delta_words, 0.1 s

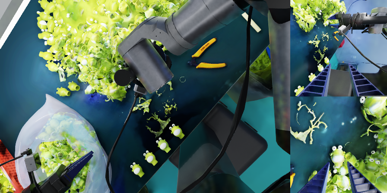R -113 722 75, -10 99 6, -94 -12 33, 42. L -266 545 -213, 65 38 66, 39 -91 14, 41. Camera 763, -19 98 -8, 98 19 0

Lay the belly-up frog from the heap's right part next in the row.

R right 2 down 7 tipaway 0 close 1 L right 0 close 1
